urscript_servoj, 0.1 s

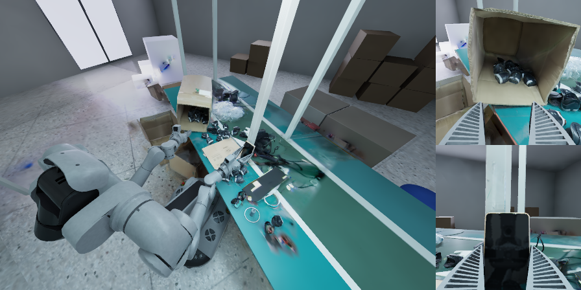R joints -91 4 -13 -86 -7 12 -32, 653 -220 125, 95 -30 5, -30 -95 0, 74. L joints 95 -5 13 -130 -9 48 43, 591 266 151, 84 39 -37, 42 -91 0, 77. Camera -2 -358 871, 59 33 -73, 50 -87 1
servoj([-1.5957, 0.0633, -0.2305, -1.5051, -0.1173, 0.2139, -0.5512]) # right
rq_move(98) # right
servoj([1.6608, -0.0786, 0.2188, -2.2673, -0.1598, 0.8302, 0.7586]) # left
rq_move(91) # left

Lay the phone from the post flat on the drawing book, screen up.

servoj([-1.6370, 0.0586, -0.2375, -1.6405, -0.1271, 0.1315, -0.5385]) # right
rq_move(110) # right
rq_move(88) # left
